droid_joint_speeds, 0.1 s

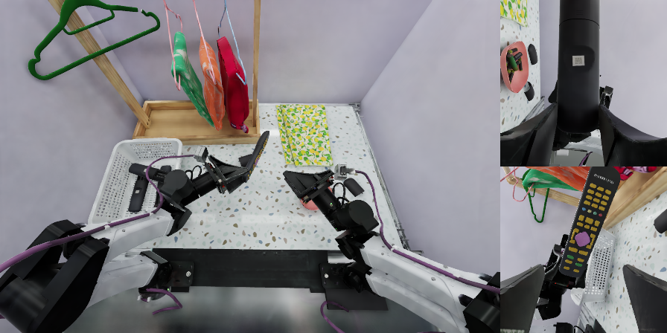R joints 31 65 9 61 -3 71, 264 -92 207, 82 57 8, 24 -22 -95, 85. L joints -25 81 21 59 29 -91, 274 48 201, 58 -82 -2, 5 0 100, 46. Camera 29 26 703, 47 0 -88, 1 -100 0

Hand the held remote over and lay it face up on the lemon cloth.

[0.40, 0.28, 0.21, 0.01, 0.52, 0.20, 0.01, 0.01, 0.01, 0.01, 0.01, 0.01, 0.00, 1.00]
